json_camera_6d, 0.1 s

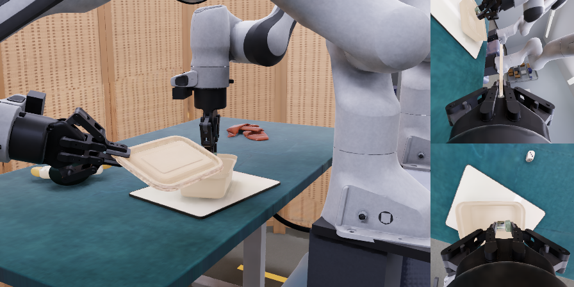R -11 22 1065, 0 98 22, 17 -22 96, 33. L -158 18 725, 95 20 24, 29 -86 -41, 8. Camera 340, 0 -97 -22
{"right": {"position": [-0.011, 0.022, 1.065], "rotation": [-0.986, -0.035, 0.166, 0.169, -0.218, 0.961], "gripper": 0.033}, "left": {"position": [-0.158, 0.018, 0.725], "rotation": [-0.122, -0.461, 0.879, 0.286, -0.864, -0.414], "gripper": 0.008}}

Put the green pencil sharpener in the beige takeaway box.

{"right": {"position": [-0.013, 0.034, 1.063], "rotation": [-0.985, -0.042, 0.165, 0.170, -0.221, 0.960], "gripper": 0.000}, "left": {"position": [-0.158, 0.018, 0.725], "rotation": [-0.122, -0.461, 0.879, 0.287, -0.864, -0.413], "gripper": 0.000}}
